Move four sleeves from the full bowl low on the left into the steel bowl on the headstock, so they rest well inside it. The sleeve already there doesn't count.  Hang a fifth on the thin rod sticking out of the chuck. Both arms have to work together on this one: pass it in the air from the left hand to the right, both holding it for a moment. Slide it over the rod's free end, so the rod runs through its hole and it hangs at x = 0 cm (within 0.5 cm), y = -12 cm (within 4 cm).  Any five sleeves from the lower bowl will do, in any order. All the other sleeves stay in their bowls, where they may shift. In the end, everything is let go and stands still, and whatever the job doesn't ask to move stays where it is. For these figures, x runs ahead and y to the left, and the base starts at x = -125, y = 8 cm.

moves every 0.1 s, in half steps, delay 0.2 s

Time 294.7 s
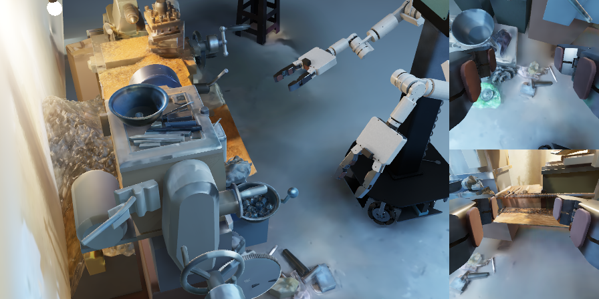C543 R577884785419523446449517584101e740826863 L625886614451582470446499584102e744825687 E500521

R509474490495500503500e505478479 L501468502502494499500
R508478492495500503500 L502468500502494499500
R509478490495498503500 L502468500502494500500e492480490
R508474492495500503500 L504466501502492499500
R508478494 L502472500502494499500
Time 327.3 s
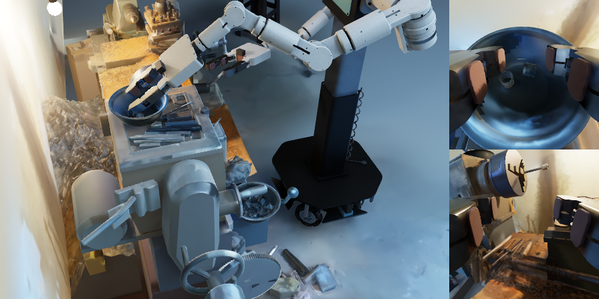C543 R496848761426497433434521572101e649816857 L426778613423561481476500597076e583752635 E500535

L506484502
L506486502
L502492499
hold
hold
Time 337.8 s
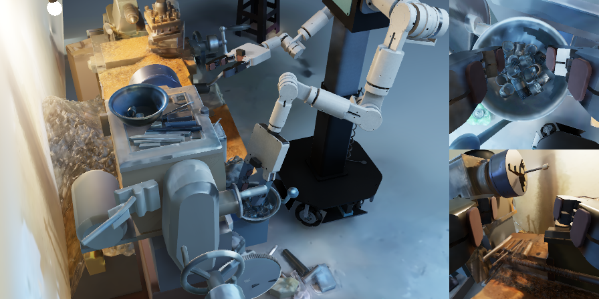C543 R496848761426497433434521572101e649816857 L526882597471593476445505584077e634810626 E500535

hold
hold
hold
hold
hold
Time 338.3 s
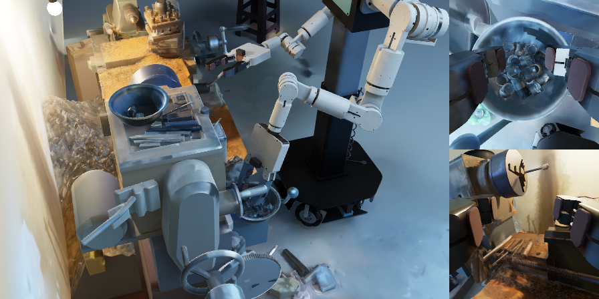C543 R496848761426497433434521572101e649816857 L526882597471593476445505584077e634810626 E500535

hold
hold
hold
hold
hold
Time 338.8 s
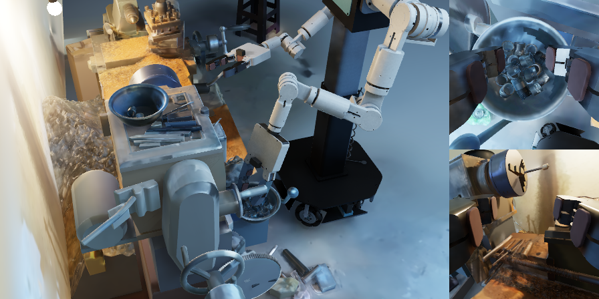C543 R496848761426497433434521572101e649816857 L526882597471593476445505584075e634810626 E500535

hold
hold
hold
hold
hold
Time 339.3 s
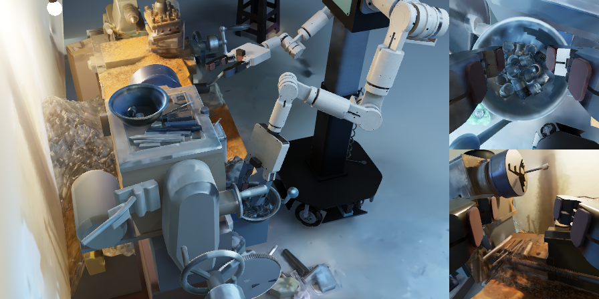C543 R496848761426497433434521572101e649816857 L526882597471593476445505584078e634810626 E500535

hold
hold
hold
hold
hold
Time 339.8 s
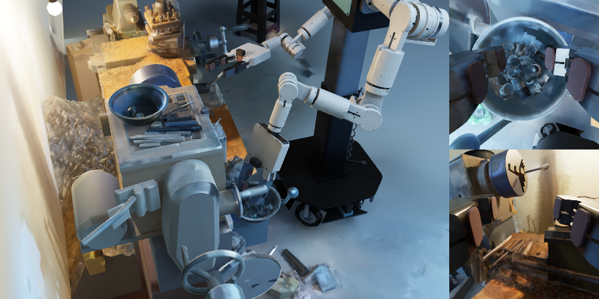C543 R496848761426497433434521572101e649816857 L526882597471593476445505584077e634810626 E500535

hold
hold
hold
hold
hold
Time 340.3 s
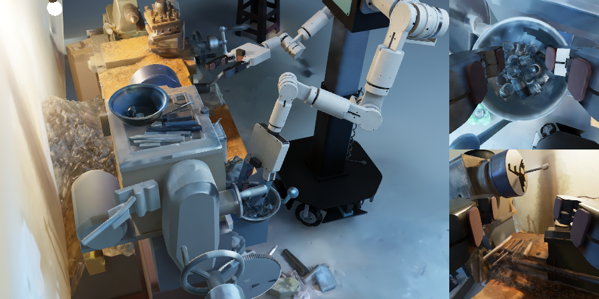C543 R496848761426497433434521572101e649816857 L526882597471593476445505584076e634810626 E500535

hold
hold
hold
hold
hold
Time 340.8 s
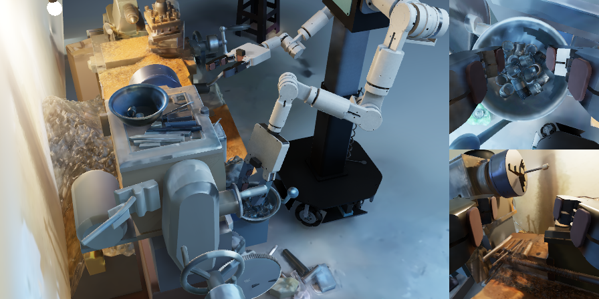C543 R496848761426497433434521572101e649816857 L526882597471593476445505584078e634810626 E500535

hold
hold
hold
hold
hold
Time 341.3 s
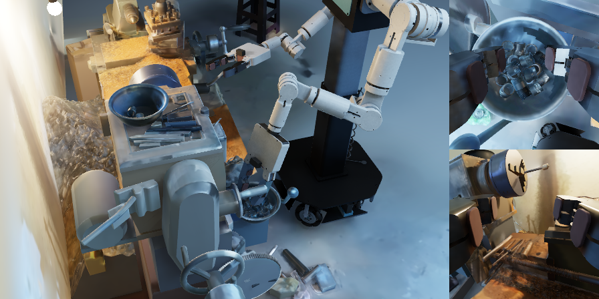C543 R496848761426497433434521572101e649816857 L526882597471593476445505584077e634810626 E500535

hold
hold
hold
hold
hold
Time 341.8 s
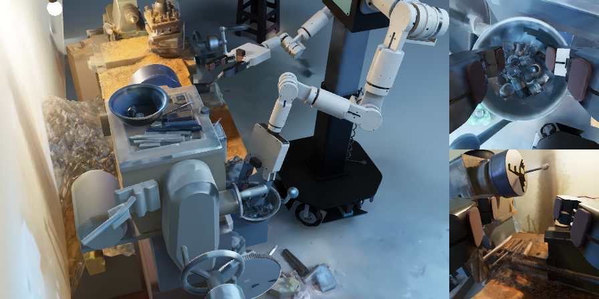C543 R496848761426497433434521572101e649816857 L526882597471593476445505584075e634810626 E500535

hold
L500502500501504498500e495496496
L496504501500510494500e487490496
L492508506497520489500e475484495
L487508509496530486500e467478490
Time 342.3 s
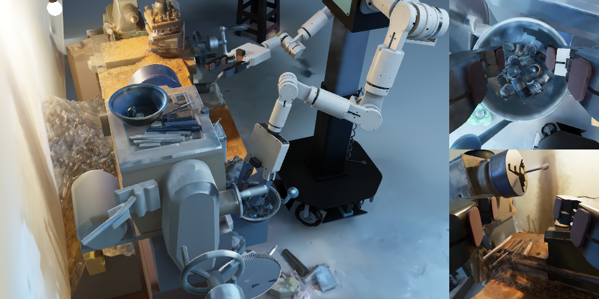C543 R496848761426497433434521572101e648816857 L526882597472593476448506585078e632809625 E500535

L488508507495536482500e462472489
L488508505496540478500e452466488
L488504505496542478500e450462487
L491500503498544479500e452460488
L493496502500544479500e453458488
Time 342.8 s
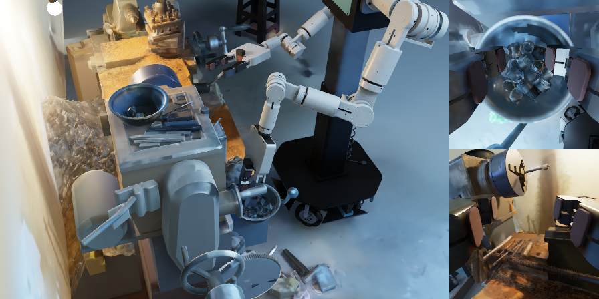C543 R496848761426497433434521572101e648816857 L523885598480596480478516596077e624803623 E500535

L494492500499542481500e455456489
L496488499501540484500e462458489
L501488498503536484500e465460490
L501488496502528488500e471464493
L501490498500520492500e479474494
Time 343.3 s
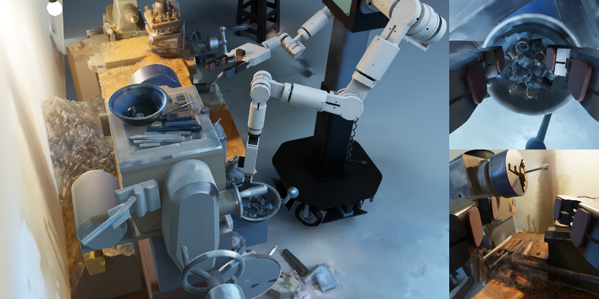C543 R496848761426497433434521572101e648816857 L523884599492599486524516596075e612792620 E500535

L500494500502512494500e487482496
Le492490500
hold
hold
hold
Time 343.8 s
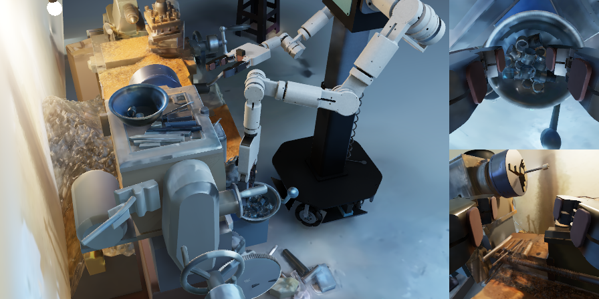C543 R496848761426497433434521572101e648816857 L523883598495599487534514593078e608787619 E500535

hold
hold
hold
hold
hold
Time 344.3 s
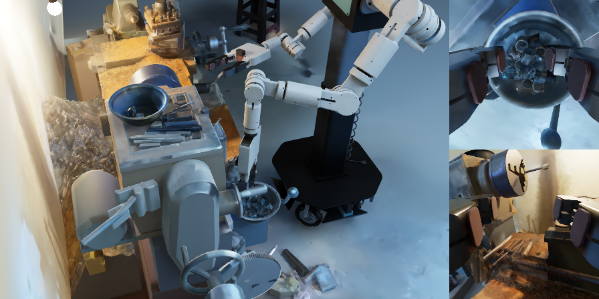C543 R496848761426497433434521572101e648816857 L523883599495599487534514593078e608787619 E500535

hold
hold
hold
hold
hold
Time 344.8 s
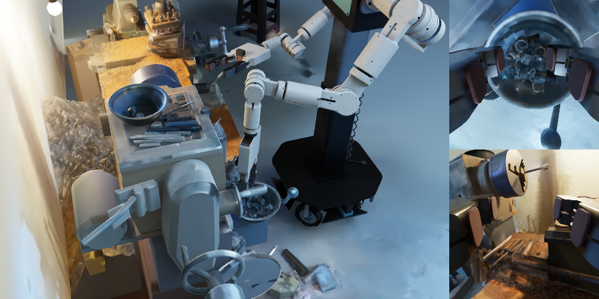C543 R496848761426497433434521572101e648816857 L523883599495599487534514593077e608787619 E500535

hold
hold
hold
hold
hold
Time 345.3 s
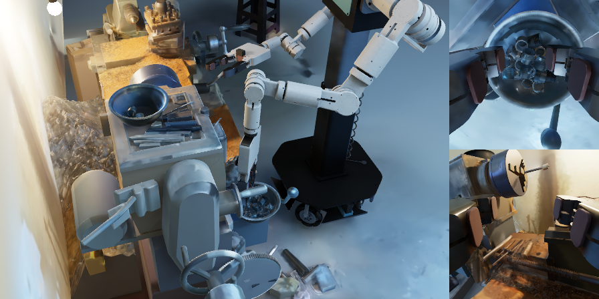C543 R496848761426497433434521572101e648816857 L523883599495599487534514593078e608787619 E500535

hold
hold
hold
hold
hold
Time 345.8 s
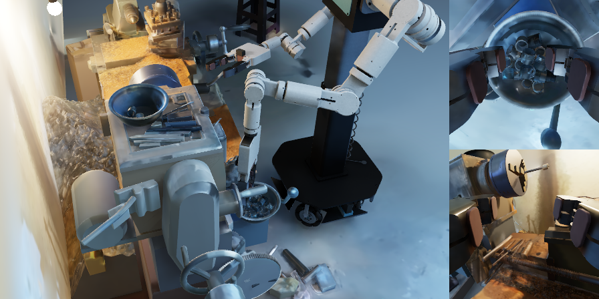C543 R496848761426497433434521572101e648816857 L523883599495599487534514593076e608787619 E500535

hold
hold
hold
hold
hold
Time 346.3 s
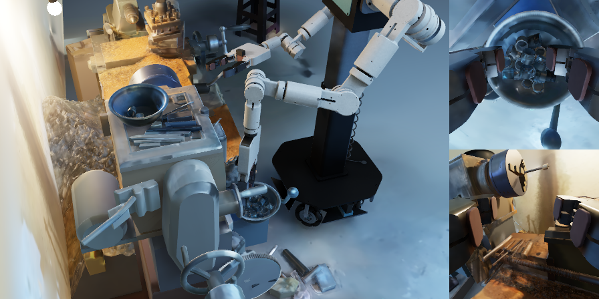C543 R496848761426497433434521572101e648816857 L523883599495599487534514593077e608787619 E500535

hold
hold
hold
hold
hold
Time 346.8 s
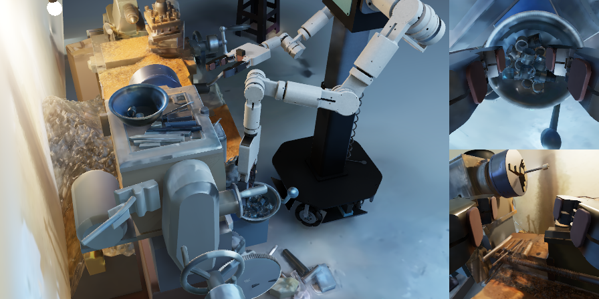C543 R496848761426497433434521572101e648816857 L523883599495599487534514593078e608787619 E500535

hold
hold
hold
hold
hold
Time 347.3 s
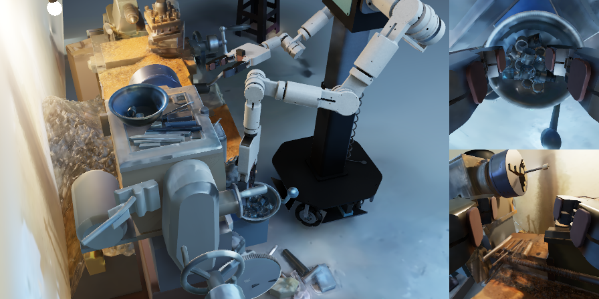C543 R496848761426497433434521572101e648816857 L523883599495599487534514593076e608787619 E500535

hold
hold
hold
hold
hold
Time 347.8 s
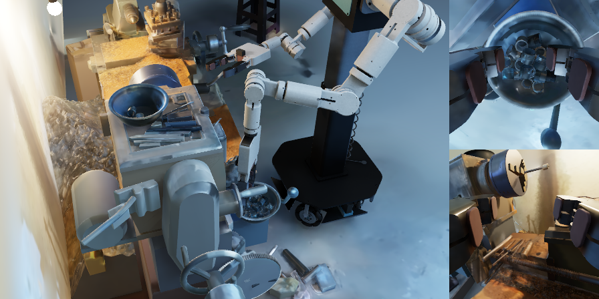C543 R496848761426497433434521572101e648816857 L523883599495599487534514593077e608787619 E500535

L500506500500500500472
L500514500500498500469
L501514502
L501512502500498500507
L502512501
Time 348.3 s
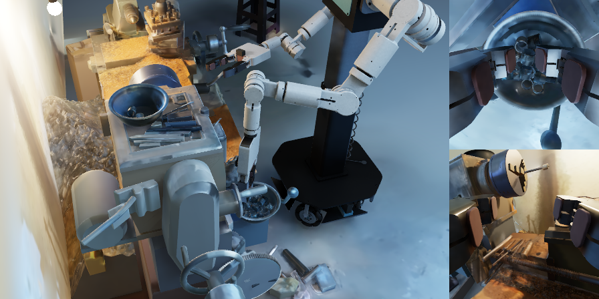C543 R496848761426497433434521572101e648816857 L523884599495599487534514593045e608787619 E500535

L502512501
L501510502500498500500
L501508502
L501508502
L500508500500498500500
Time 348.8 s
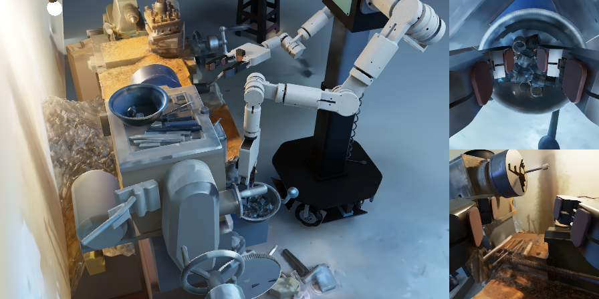C543 R496848761426497433434521572101e648816857 L523887599495599487532514594047e609788620 E500535

L500508500
L502506501
L502506501
L500504500
L500504500500498500500
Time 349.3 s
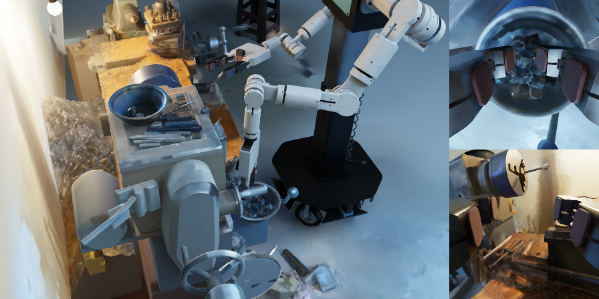C543 R496848761426497433434521572101e648816857 L523889599496599487531514594045e609789620 E500535

L502504501
L501506502
L501506502
L502506501
L502508501
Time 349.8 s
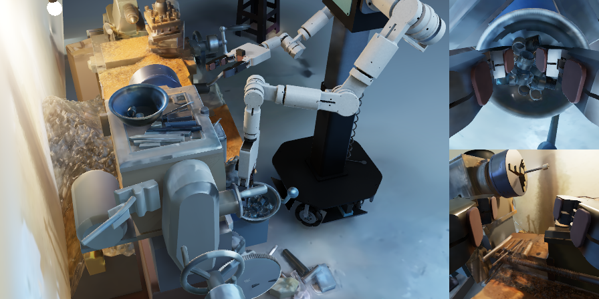C543 R496848761426497433434521572101e648816857 L522889599495599487531514594047e609789620 E500535

L504508499500498500500
L503510503
L503508503
L503508503
L505500504
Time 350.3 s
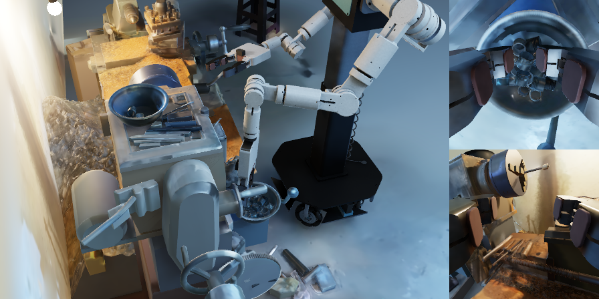C543 R496848761426497433434521572101e649816857 L522889600495599487530515594046e609790621 E500535

L503498503
hold
hold
hold
hold
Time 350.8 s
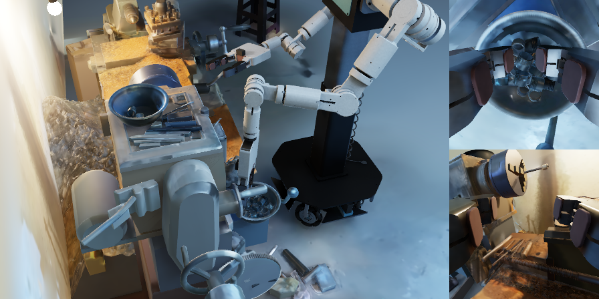C543 R496848761426497433434521572101e649816857 L522889600495599487530514594047e609790621 E500535

L502504499
L503508497
L503510497501498498500
L504512499
L500500500500500500500 B500500500
L500500500500500500500
L505494506
L499490504
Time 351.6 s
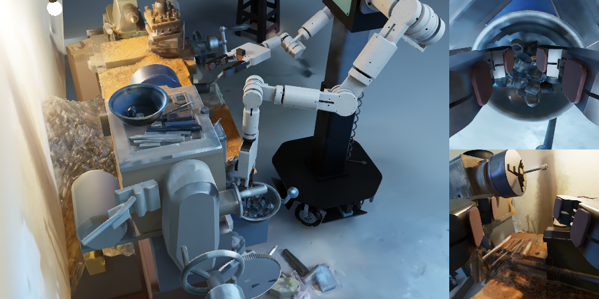C543 R496848762426497433434521572101e649816857 L522890601496599487530514595047e608790622 E500535

L498496499
hold
hold
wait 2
L499488502500500500540
L499476502500500500540
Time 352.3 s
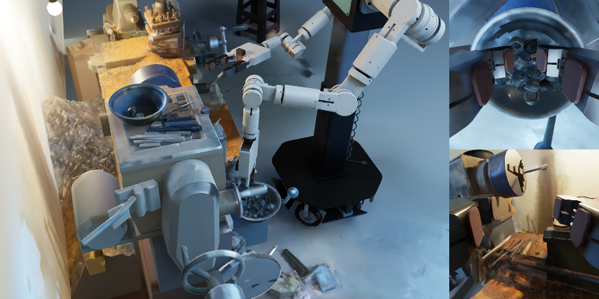C543 R496848762426497433434521572101e649816857 L523890600497599487530514595047e608790622 E500535

L500482500500500500529
L500482500500500500516
L499476502500500500506
L498476501
L499476502
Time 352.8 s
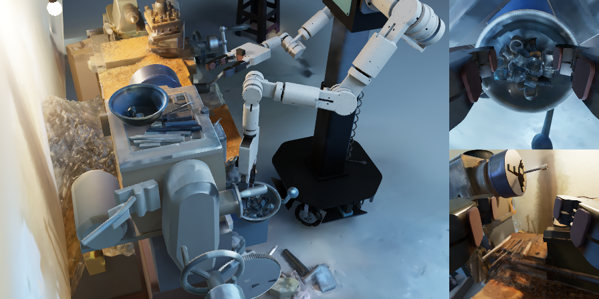C543 R496848762426497433434521572101e649816857 L523885601497599487530513594102e607789621 E500535

L499472502
L498478501
L500484500
L500486500
L500492500
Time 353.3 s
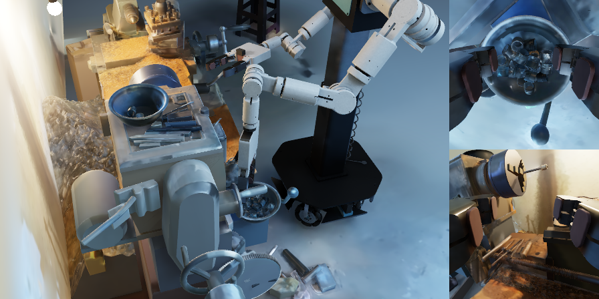C543 R496848762426497433434521572101e649816857 L523879602497599487530513594101e606787621 E500535

hold
hold
hold
hold
hold
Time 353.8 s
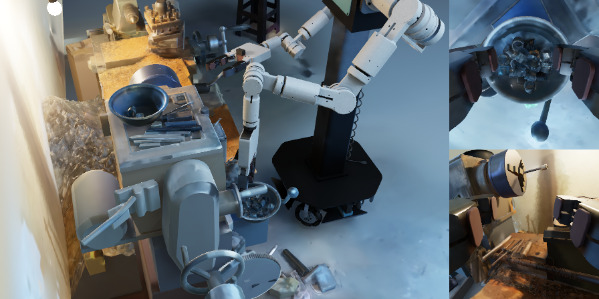C543 R496848762426497433434521572101e649816857 L523878602497599487530513594101e606787621 E500535

hold
hold
hold
hold
hold
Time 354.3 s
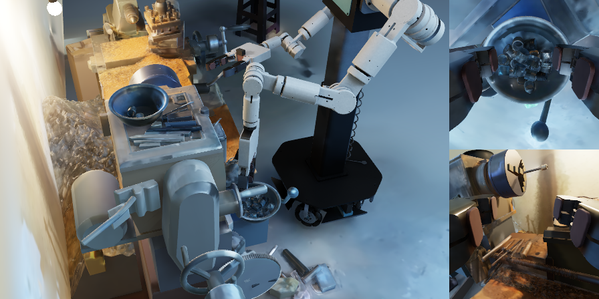C543 R496848762426497433434521572101e649816857 L523878602497599487530513594101e606787621 E500535

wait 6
L498502501499494504500e508510502
L497508503499480512500e530534505
L503512505500466521500e554560507
L510508503502454528500e574572511
L514498496504452530500e582570513
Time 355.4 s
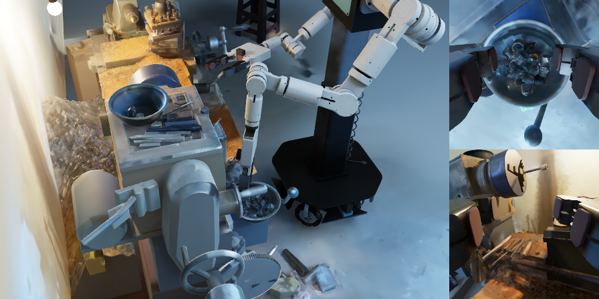C543 R496848762426497433434521572101e649816857 L522878603492599486518515597101e610792621 E500535

L521496492503458526500e573558513
L518496495501472517500e550536508
L509500498500490506500e522514504
hold
hold
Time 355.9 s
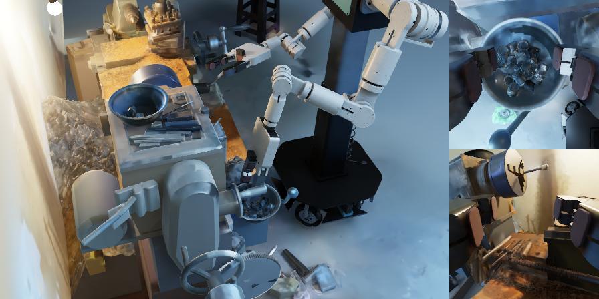C543 R496848761426497433434521572101e649816857 L526878601476596482479513597101e628806624 E500535

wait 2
L496512499511484514500e529518507
L493528481529450536500e588550520
L504526464529444538500e601552525
L511514476512474516500e554524514
L507506496503496503500
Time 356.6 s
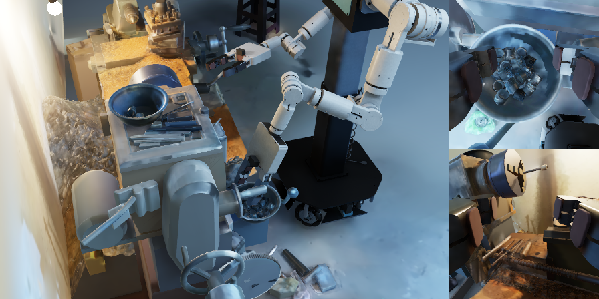C543 R496848762425497433434521572101e649816857 L524880599464592487458496591101e635811626 E500535

hold
hold
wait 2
L498506499498500499460
L496512501499500498460
L495512503499500498491
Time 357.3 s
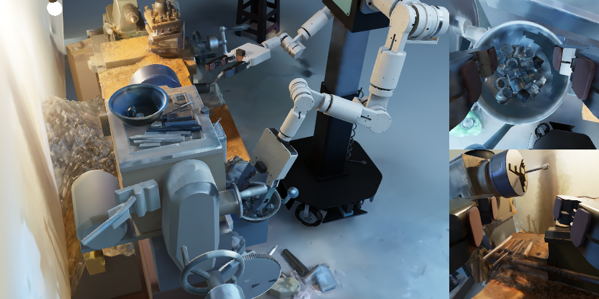C543 R496848760426497433434521572101e648816857 L526881595461591487451491587079e643814627 E500535

L495510503499500498493
L497512503501500498505
L496510501
L498508499499500498500e489502516
L498508501e489502517
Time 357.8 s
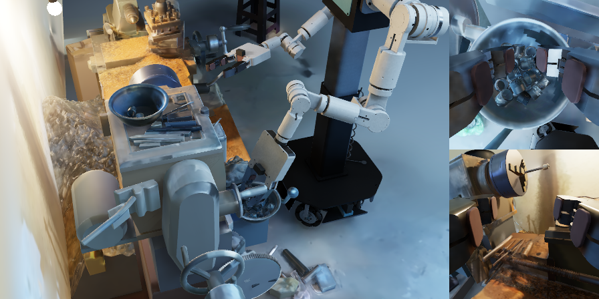C543 R496848760426497433434521572101e648816857 L526885595463592486451493587047e641813628 E500535

L494508505
L498506501
L498506499
L498506499499500498500
L499504502
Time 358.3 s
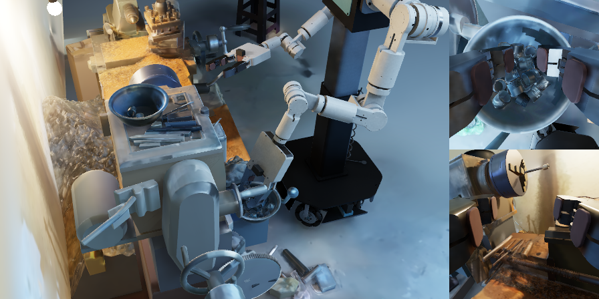C543 R496848761426497433434521572101e648816857 L525887596464592486451494587049e640814630 E500535

L498502501
L498504499
L498504501
L499504502e492502512
L500504500e492502512
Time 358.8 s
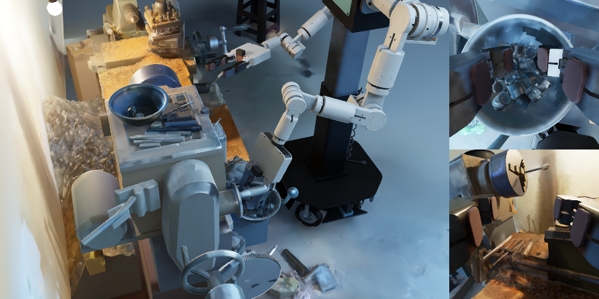C543 R496848761426497433434521572101e648816857 L524888596465592485451495587048e639814630 E500535

L498504501499500498500
L498506499
L498504501
L499504502
L498504501
